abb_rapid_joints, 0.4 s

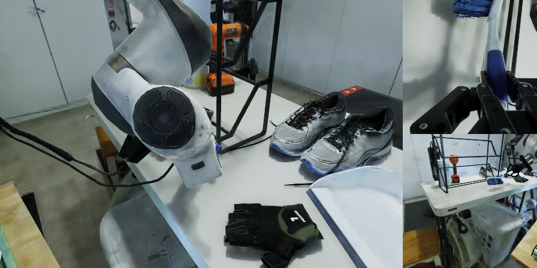R joints -24 6 -15 -136 72 124 -21, 501 -194 82, 60 51 -62, 68 10 73, 27. Camera 150 -590 437, 57 63 -53, 73 -68 -3
MoveAbsJ [-23.8,5.5,-14.9,-136.0,71.9,123.9,-21.1], vmax, fine, tool0;
g_MoveTo 26.6;

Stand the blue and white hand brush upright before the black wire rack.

MoveAbsJ [-27.1,1.5,-16.2,-145.6,89.3,116.7,-53.2], vmax, fine, tool0;
g_MoveTo 0.2;
